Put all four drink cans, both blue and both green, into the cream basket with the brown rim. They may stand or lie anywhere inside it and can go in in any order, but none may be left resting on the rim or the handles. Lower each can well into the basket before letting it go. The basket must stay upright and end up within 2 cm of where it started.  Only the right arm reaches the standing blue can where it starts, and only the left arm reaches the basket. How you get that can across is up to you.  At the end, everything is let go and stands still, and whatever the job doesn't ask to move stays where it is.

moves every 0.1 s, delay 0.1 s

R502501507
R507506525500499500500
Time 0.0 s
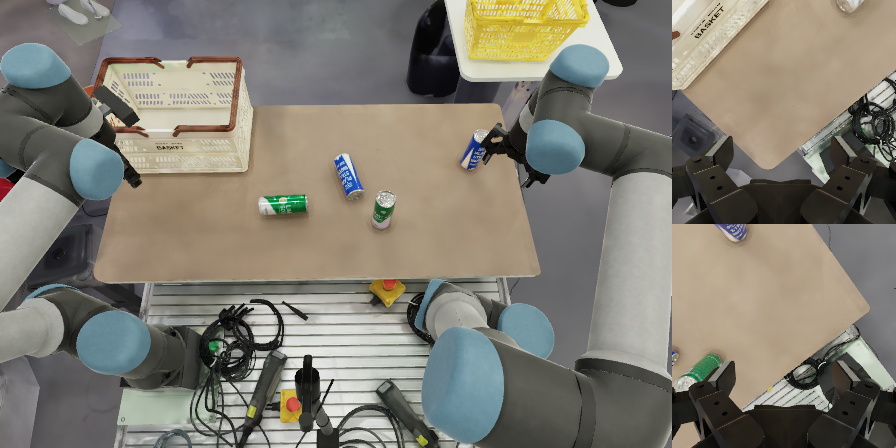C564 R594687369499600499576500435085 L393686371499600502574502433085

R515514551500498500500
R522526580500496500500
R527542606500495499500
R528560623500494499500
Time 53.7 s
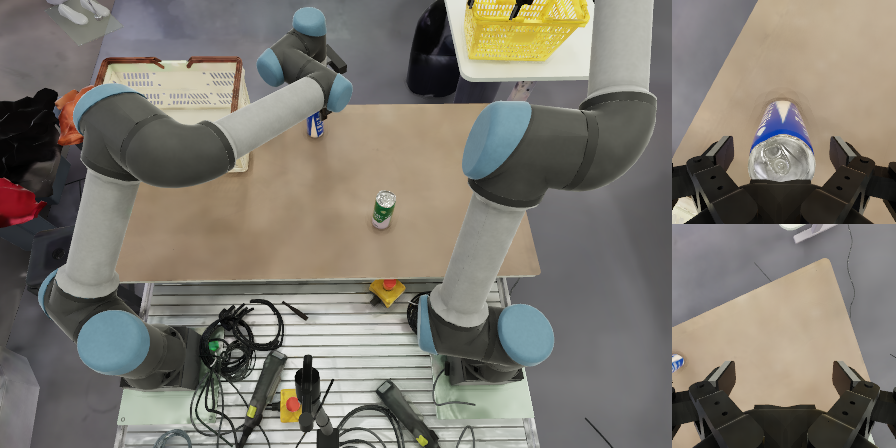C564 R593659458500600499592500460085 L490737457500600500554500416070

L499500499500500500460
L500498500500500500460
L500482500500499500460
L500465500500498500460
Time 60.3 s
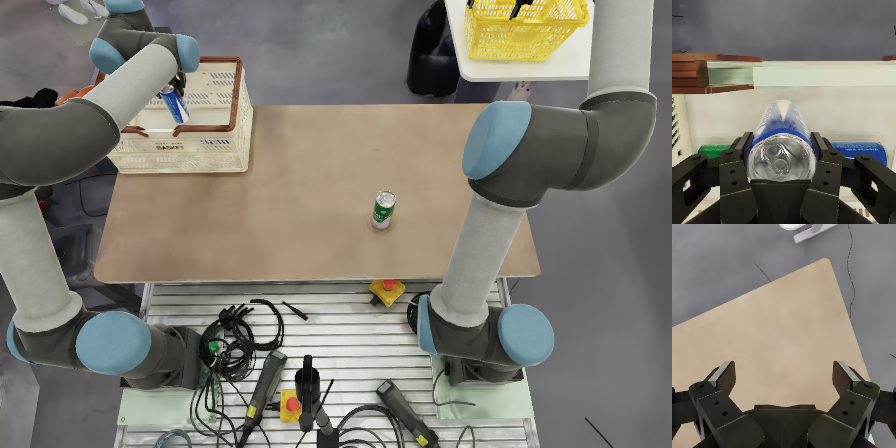C564 R593659458500600499592500460085 L386730464501600500600499499050

L493510499
L496505500
L498503500
hold
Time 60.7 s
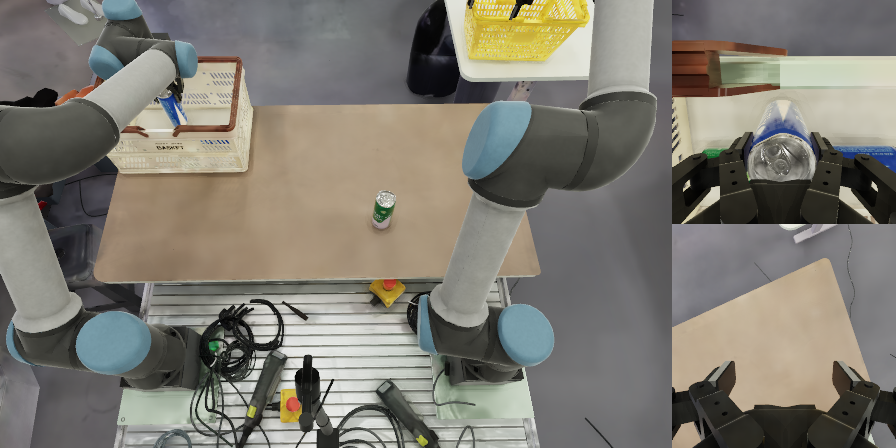C564 R593659458500600499592500460085 L384733464501600500600499500050

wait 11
L500502501500500501490
L499505500
L499506500
L499508500
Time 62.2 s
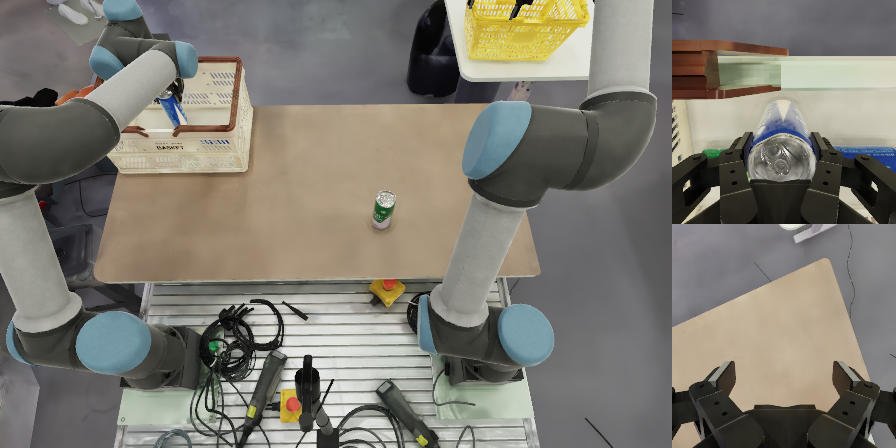C564 R593659458500600499592500460085 L384733464500600500600500500050

L499508500500500501527
L499508499500500501527
L499507499499500501527
L499506498499500501527
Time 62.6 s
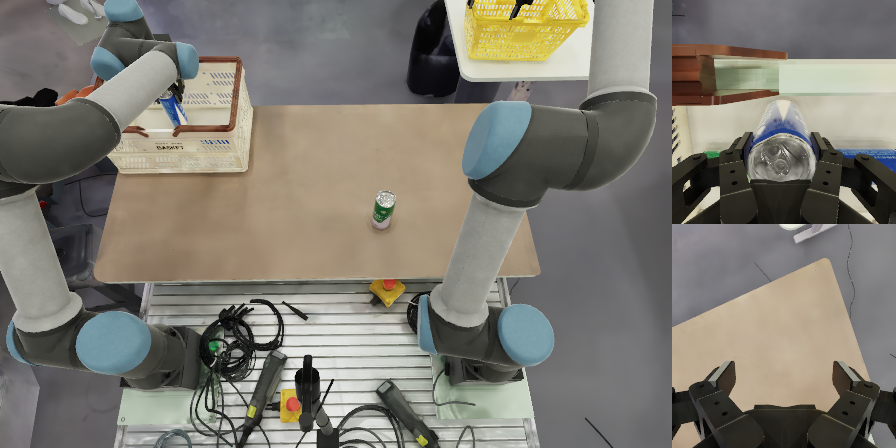C564 R593659458500600499592500460085 L384734465500600501600500500056

L499492498499500501521
L499477498499500501507
L503456497499501500500
L507438495500503500500
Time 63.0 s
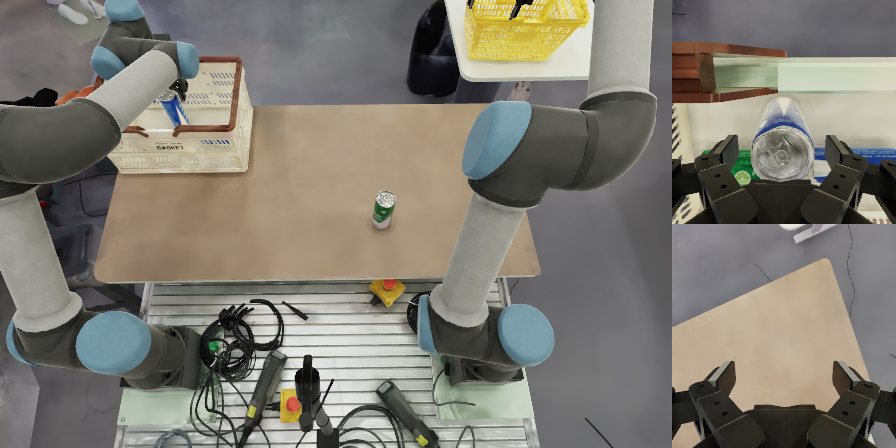C564 R593659458500600499592500460085 L384732464499600500600501500076

L517428490500509500509
L526424485500515500508
L538428478500520500508
L548433473500523500508
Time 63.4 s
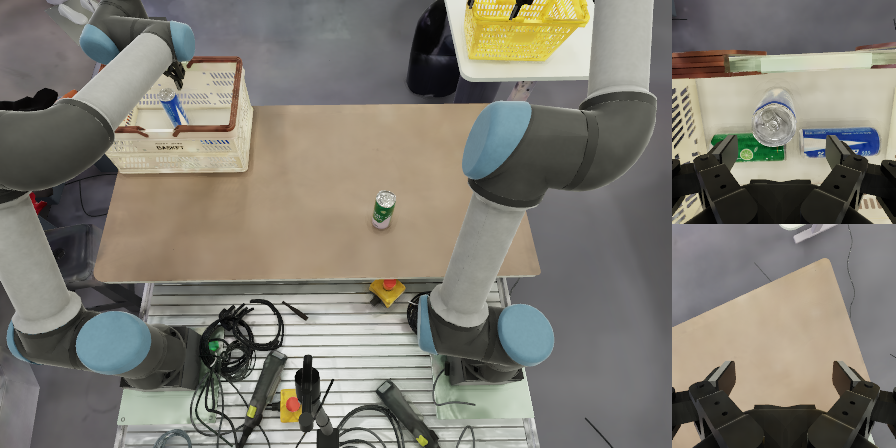C564 R593659458500600499592500460085 L389715462499600499600501492085

L555439468501524500500
L560444466501525500500
L563447464501525500500
L564450462500525500500
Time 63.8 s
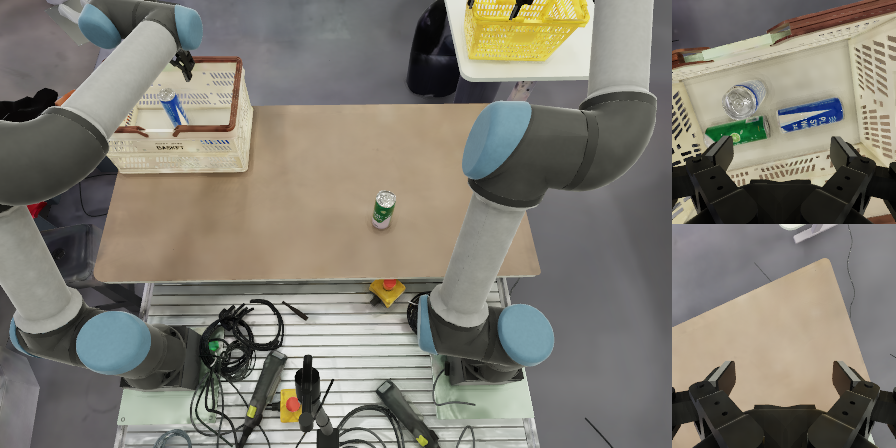C564 R593659458500600499592500460085 L402701454499600500596501472085

L562454463500525500500
L559456464500524500500
L544468473500518500500
L529478481500512500500
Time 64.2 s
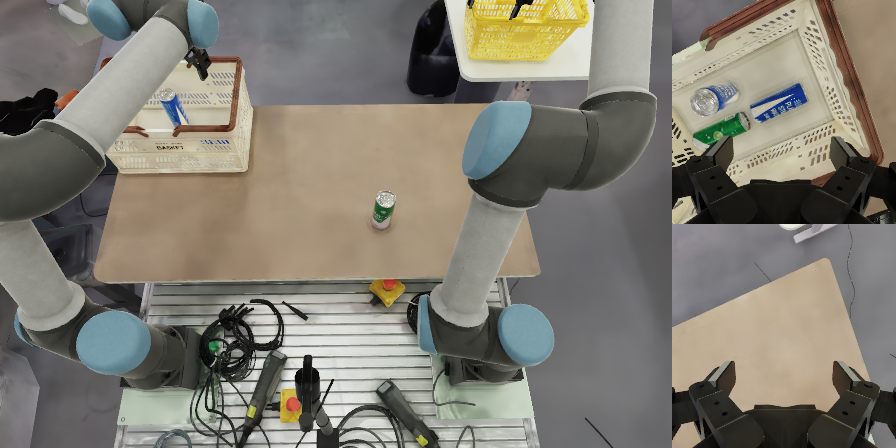C564 R593659458500600499592500460085 L415691447499600500589501455085

L516486489500507500500
L508492494500503500500
L503495497
L501497499
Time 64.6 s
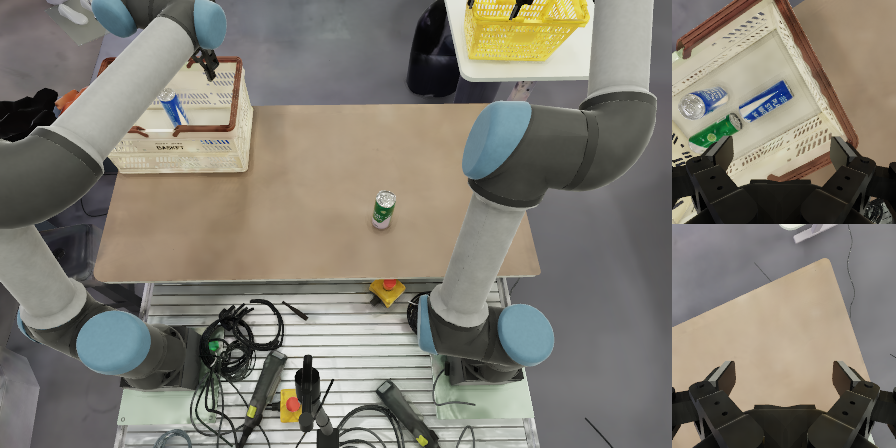C564 R593659458500600499592500460085 L421687443499600500585501448085

hold
hold
hold
hold
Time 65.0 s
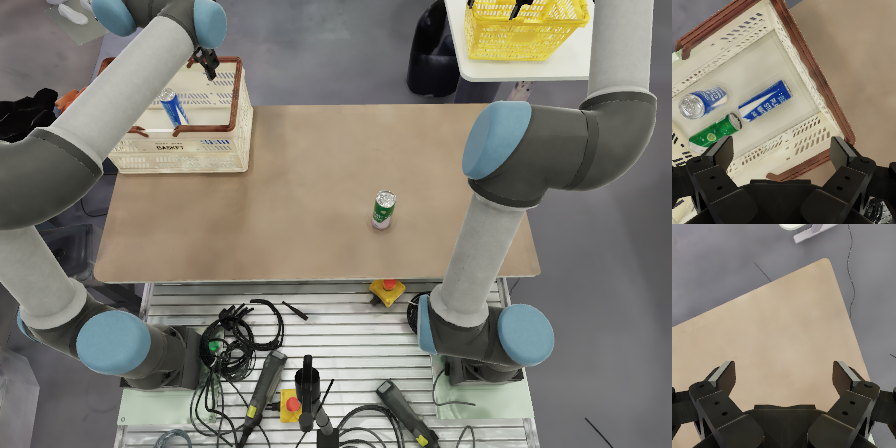C564 R593659458500600499592500460085 L421686443499600500586501448085

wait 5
L509503499500501500500
L534510497500504500500
L572520491500507500500
L616533480499512500500
L604531481499510500500
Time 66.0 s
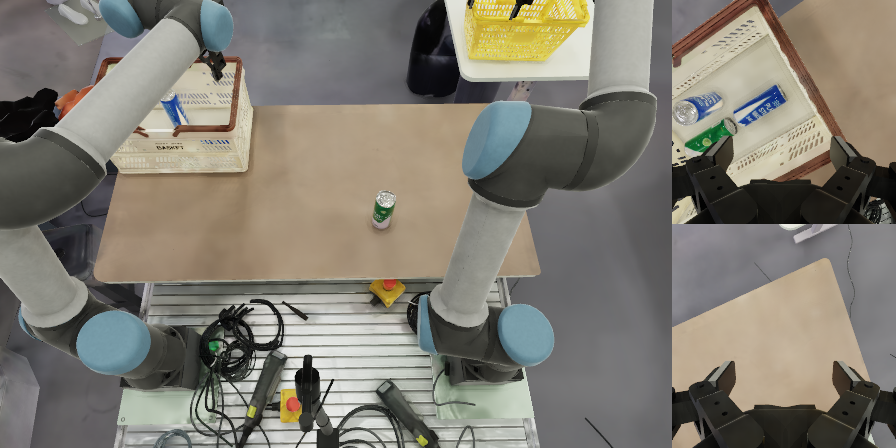C564 R593659458500600499592500460085 L431689443500600501584501445085

L634540466499514500500
L603532470499510500500
L632541451499514500500
L602533458499511500500
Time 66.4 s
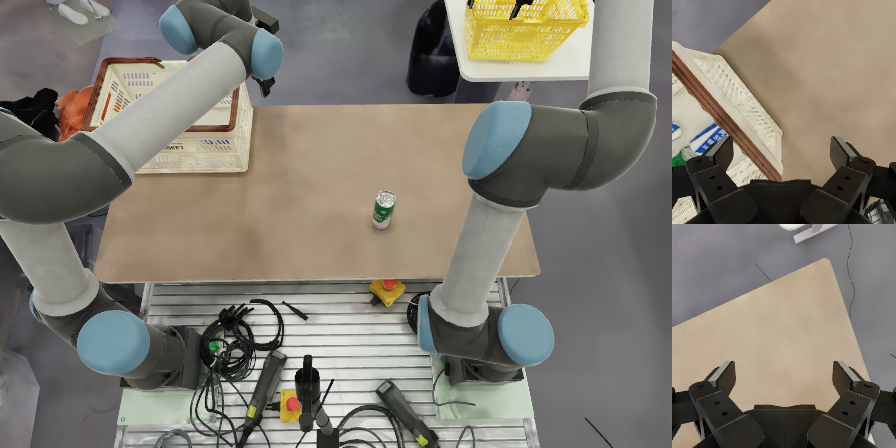C564 R593659458500600499592500460085 L460696436500600501578500437085

L631543435499514500500
L601534446499511501500
L625543421499514501500
L595534436499511501500
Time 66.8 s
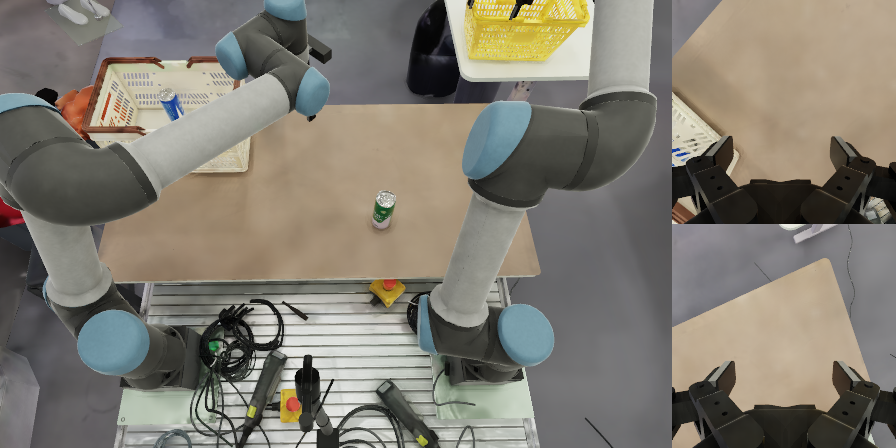C564 R593659458500600499592500460085 L488704423500600500571500430085

L613542412500514501500
L585533430500511500500
L596539410500513500500
L571531429500510500500
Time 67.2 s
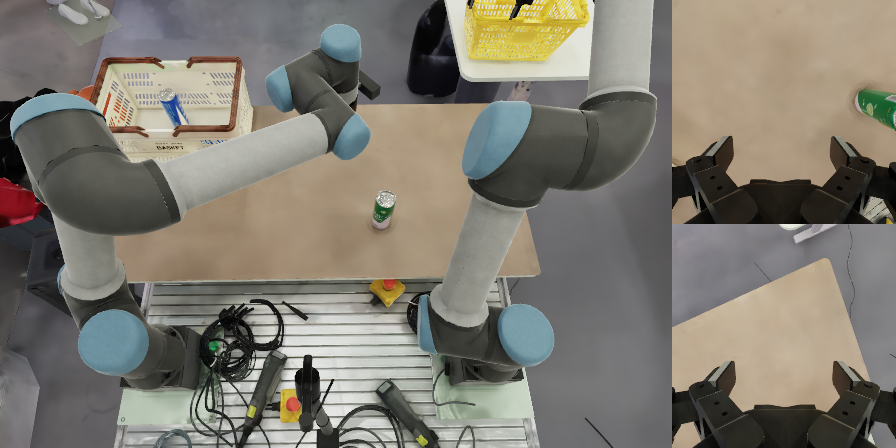C564 R593659458500600499592500460085 L512712405501600501564500423085

L575534416499511501500
L570533415499510501500
L558529424499509501500
L541522443499507501500
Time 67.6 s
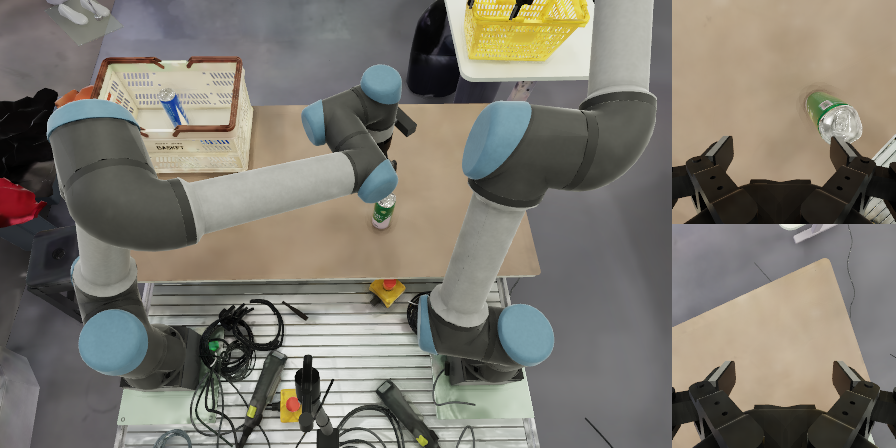C564 R593659458500600499592500460085 L528719389501600500558500418085

L524516463500504501500
L512510479
L505507489
L502506494
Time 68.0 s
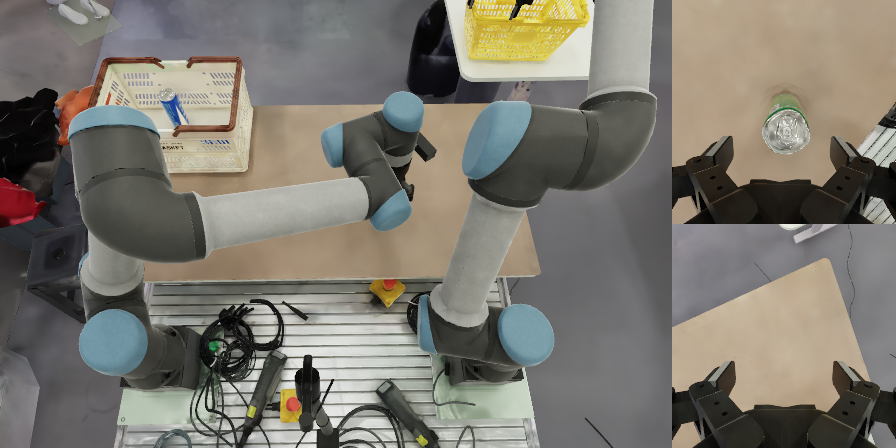C564 R593659458500600499592500460085 L536722378501600500554500416085

L500505496
L499504497
L499503498
L499502500
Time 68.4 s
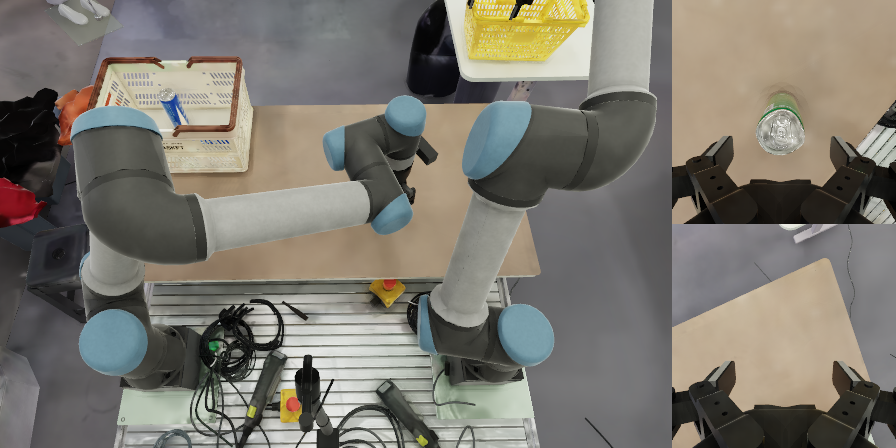C564 R593659458500600499592500460085 L536723377500600500554500416085

hold
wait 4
L500504502
L501509503
L501514503
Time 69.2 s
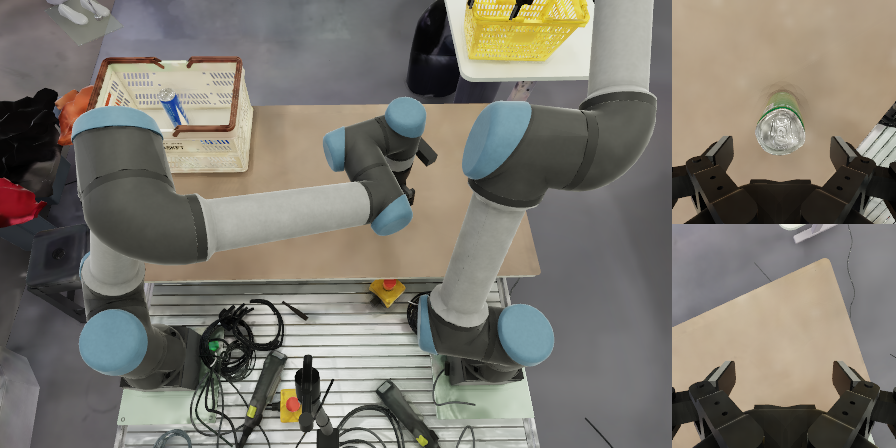C564 R593659458500600499592500460085 L536724377500600500554500416085

L501518502499500499500
L501520502
L500521501
L500522500
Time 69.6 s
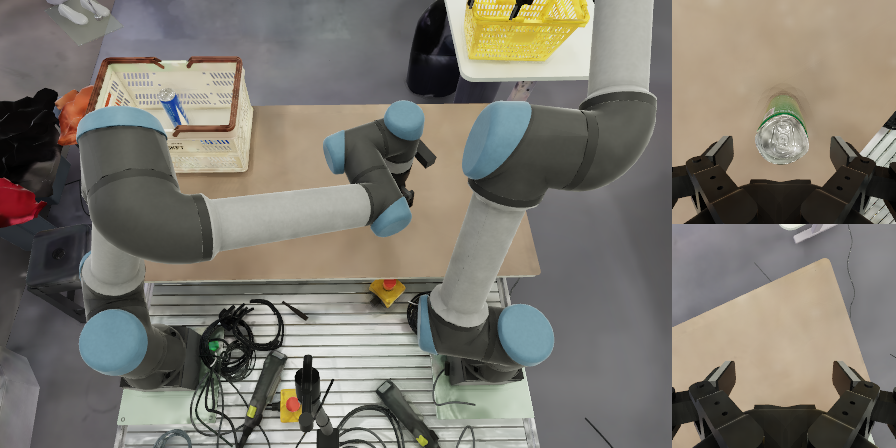C564 R593659458500600499592500460085 L536728378500600500554500416085

L500522500
L500521499
L500521499
L500518499
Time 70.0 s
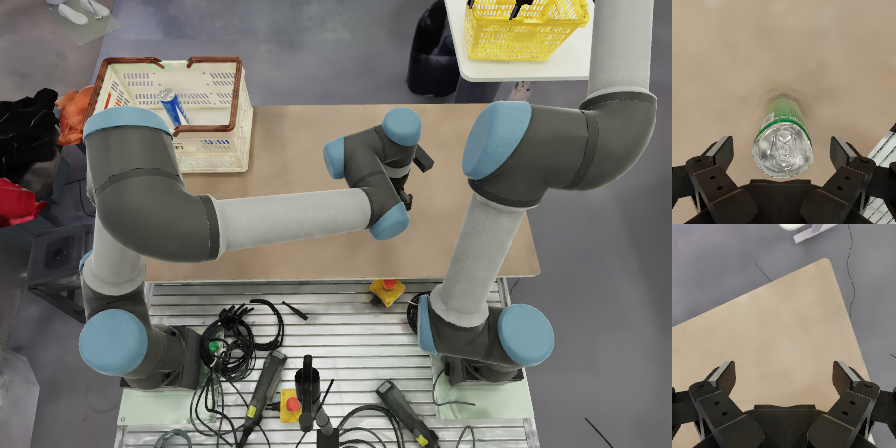C564 R593659458500600499592500460085 L536733378501600500554500416085

L500516499
L500512499
L500508499
L500505499
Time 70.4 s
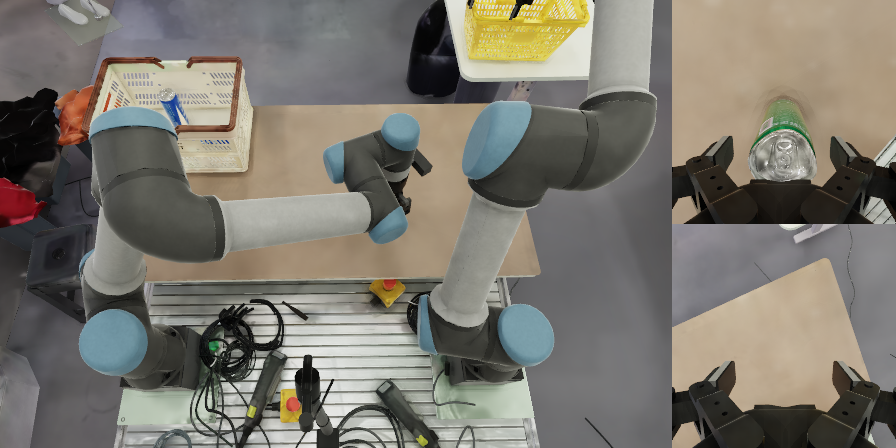C564 R593659458500600499592500460085 L536736378501600500554500416085

L500503499
L500502499500500500460
L500501499500500500460
L500500499500500500460
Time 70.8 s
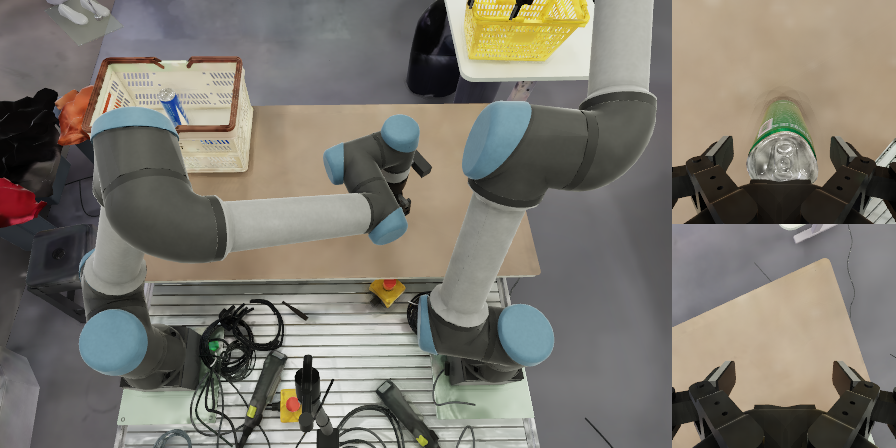C564 R593659458500600499592500460085 L536737378501600500554499416084

L500500499500500500460
L500499499500500500460
L500499499500500500460
L496484502500500500460
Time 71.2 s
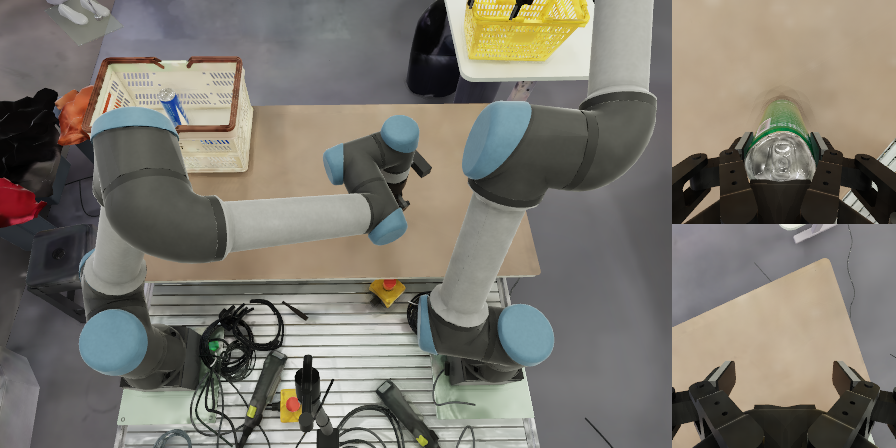C564 R593659458500600499592500460085 L536737378501600500554499416050

L491470504500499500460
L475456513500494500460
L461444521500489500490
L447440528500485500490
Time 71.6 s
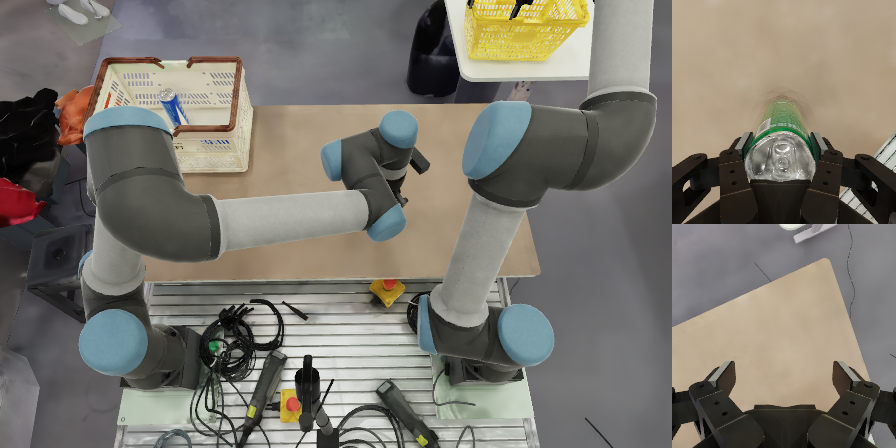C564 R593659458500600499592500460085 L533732379500600499556500417050

L455451524500487499490
L449453526500486499490
L444454528500485499490
L437451532500483500490
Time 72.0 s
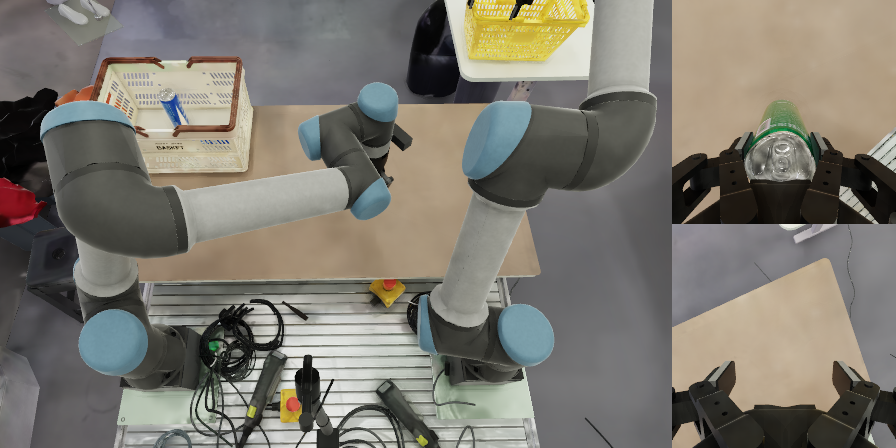C564 R593659458500600499592500460085 L522721385500600499564499423050

L431448535500482500490
L445458527500486500490
L443457528501485500490
L441456528501485500490
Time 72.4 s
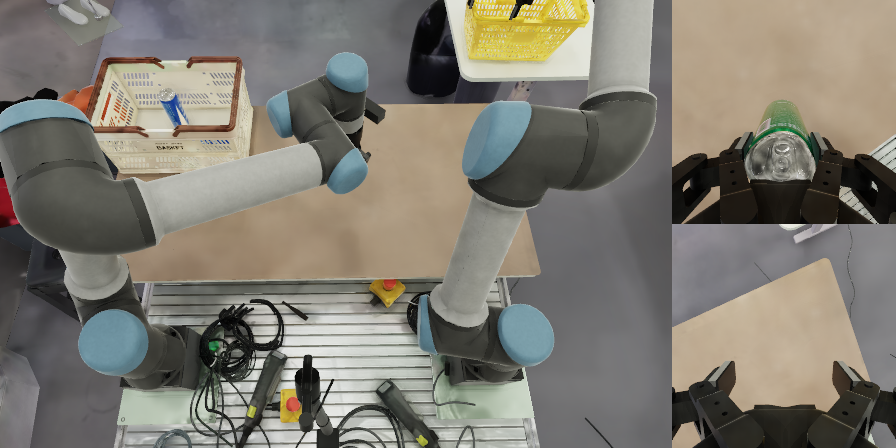C564 R593659458500600499592500460085 L506710393500600499575499434050

L435452532501483499490
L448461526501486499490
L445458528501485499490
L443455529501485499490
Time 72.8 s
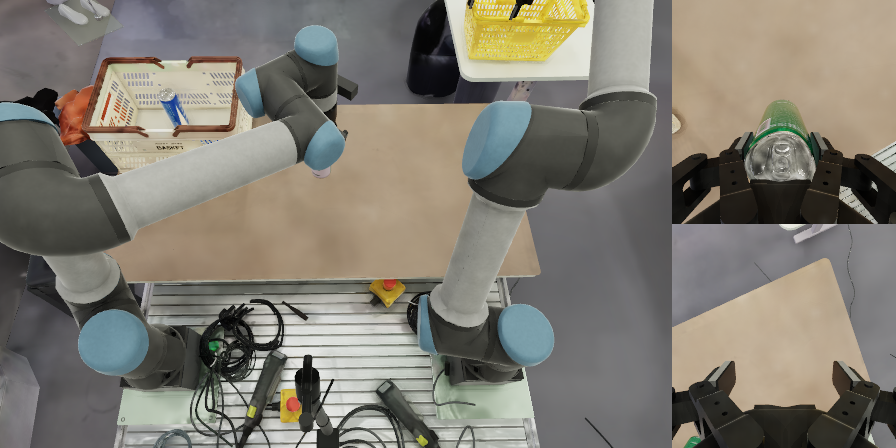C564 R593659458500600499592500460085 L493701400500600499583500444050

L437450532501483499490
L449458526501486499490
L446456528501486500490
L443454529501485500490
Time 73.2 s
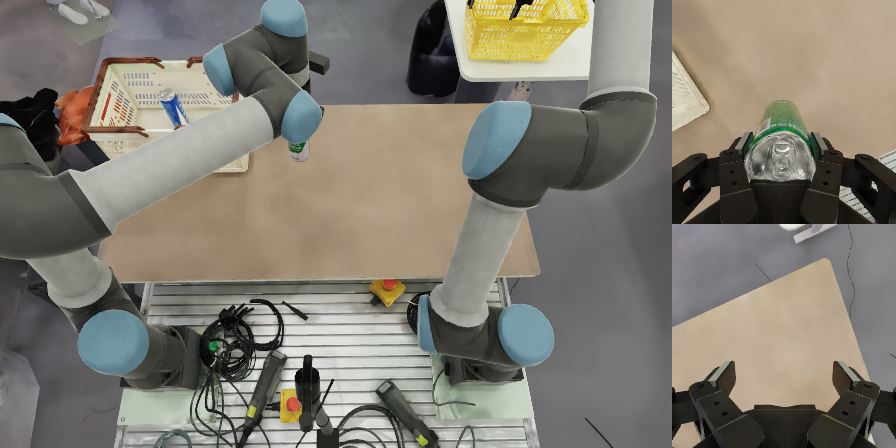C564 R593659458500600499592500460085 L479692407500600499589500455050

L436450532501483500490
L448459526501486499490
L445456527501485499490
L442454529501485499490
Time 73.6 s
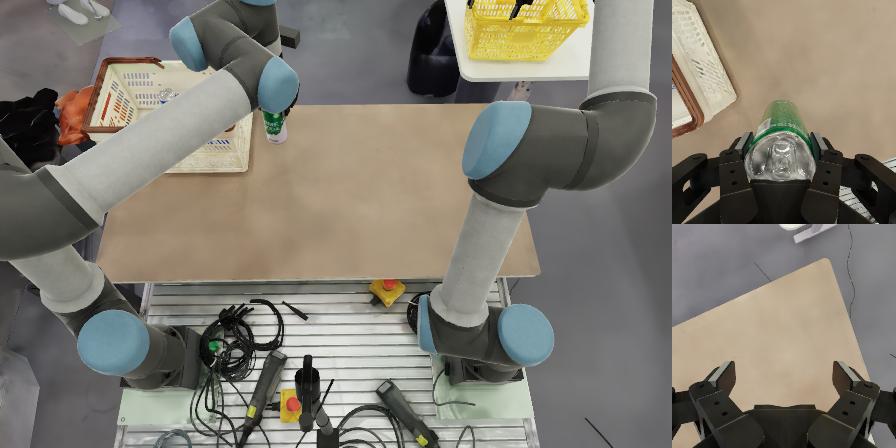C564 R593659458500600499592500460085 L466683414500600499594500466050

L436450532501483499490
L448458526501487499490
L445456527501486500490
L442455528501485500490
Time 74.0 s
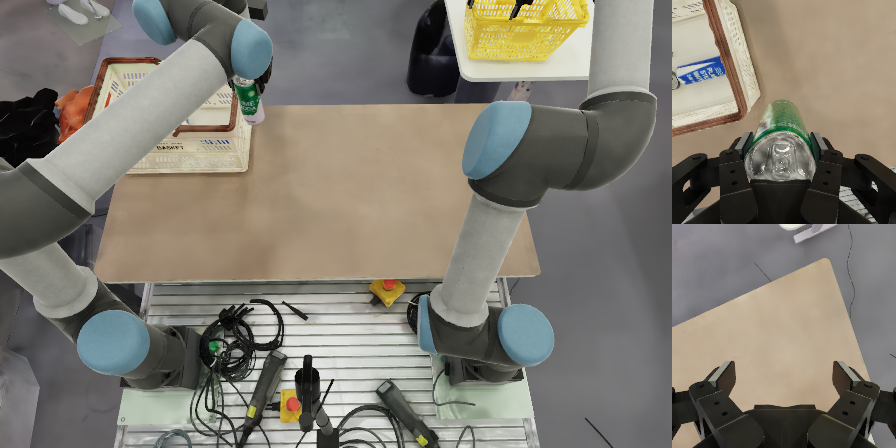C564 R593659458500600499592500460085 L453673421500600499598500478050

L436452532500483500490
L433451533500482500490
L448461526500486500490
L448462525501486500490
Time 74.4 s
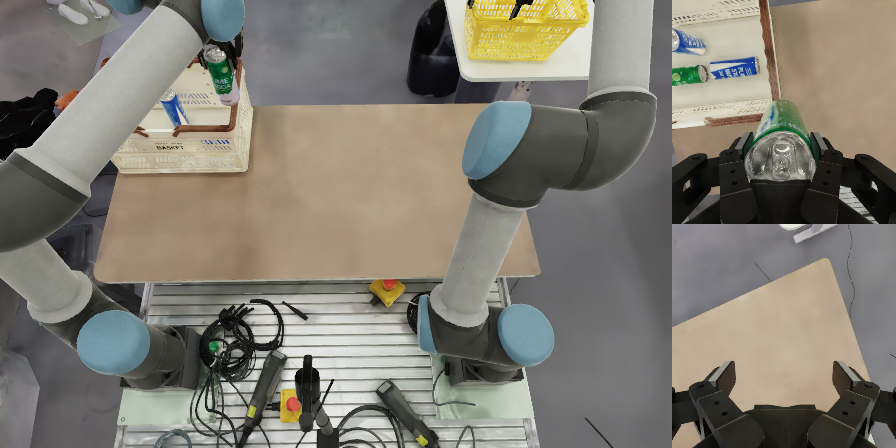C564 R593659458500600499592500460085 L438663428500600499600500491050

L464472517501490500490
L475480512501493500490
L485487507501496500490
L492492504
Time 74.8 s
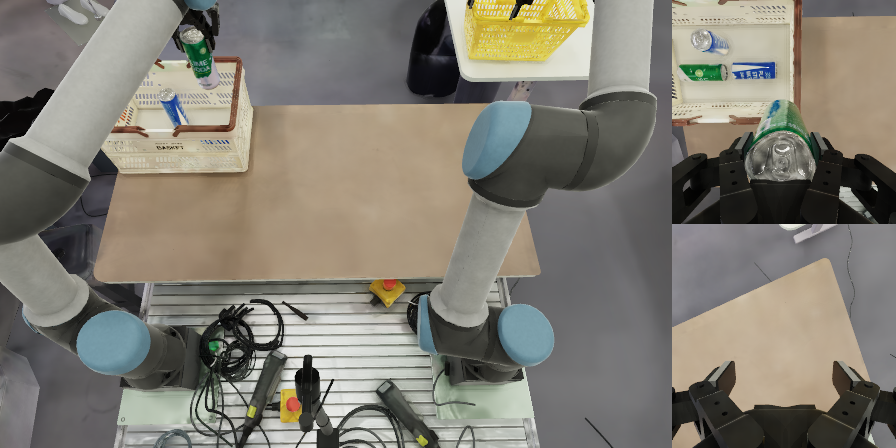C564 R593659458500600499592500460085 L430657432500600499600500499050

L495495502
L497496501
L499498501
hold
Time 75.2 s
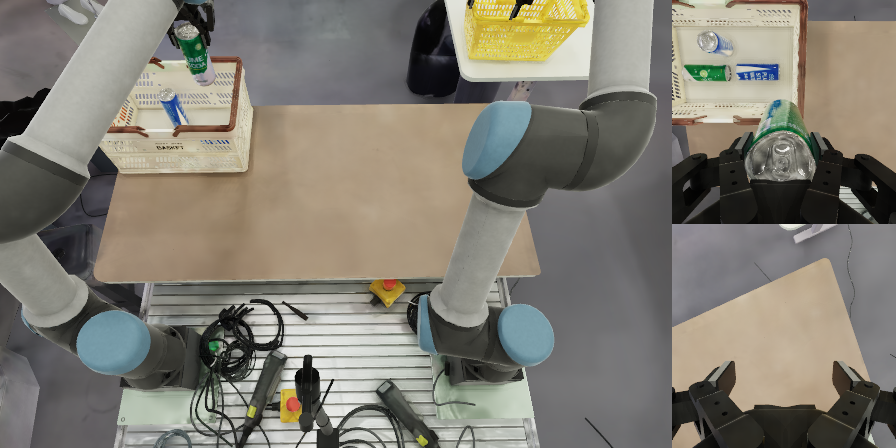C564 R593659458500600499592500460085 L429656432500600500600500500050

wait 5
L501509505
L499530520
L494563541
L487600561
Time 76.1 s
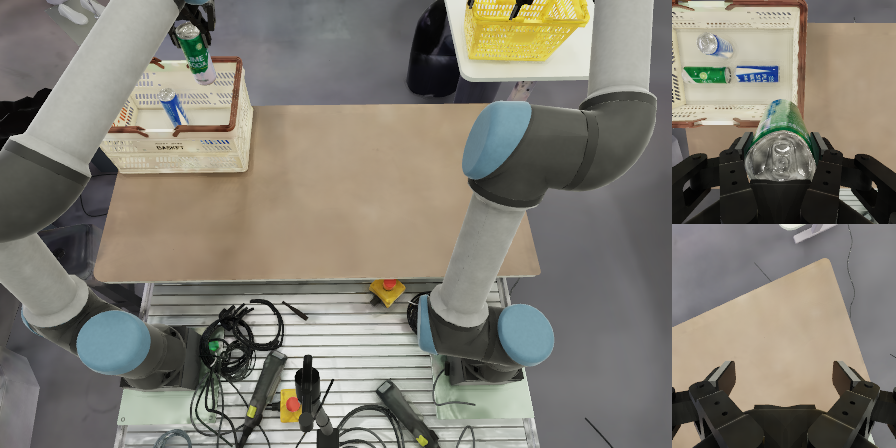C564 R593659458500600499592500460085 L429660435500600500600500500050

L487589553
L478614560
L469634560
L472611547
